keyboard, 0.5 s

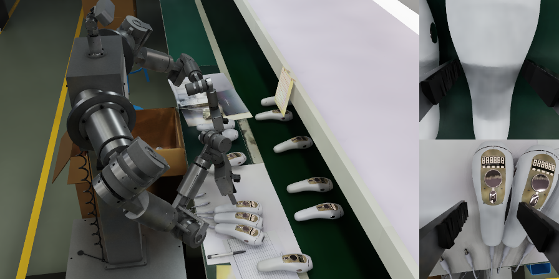R 95 1241 1419, 35 94 0, 0 0 -100, 59. L 52 1306 1939, 18 98 2, 14 0 -99, 75. Camera 1337, 0 56 83, 100 0 0

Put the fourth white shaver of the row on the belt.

R> a6 f28 w4 x1 L> r46 x2
